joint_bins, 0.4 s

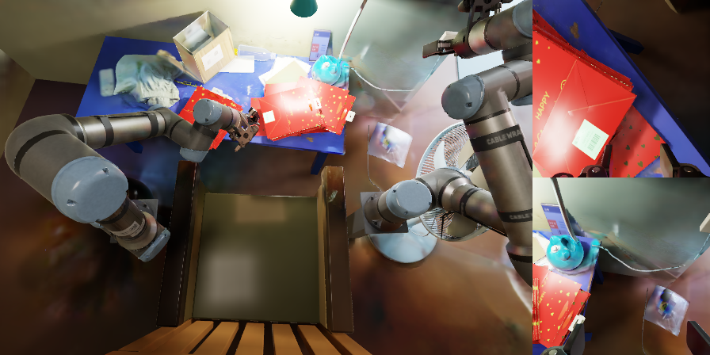R joints -71 -52 -112 -77 82 15, 371 -532 432, 49 1 -87, 2 -100 0, 88. L joints -127 -99 -130 -12 81 101, 322 13 111, 27 -41 -87, -57 66 -49, 44. Camera -204 -20 1108, 31 -1 -95, -3 -100 0

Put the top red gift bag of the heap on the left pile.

128 128 128 128 128 128 255 112 98 136 154 135 114 128
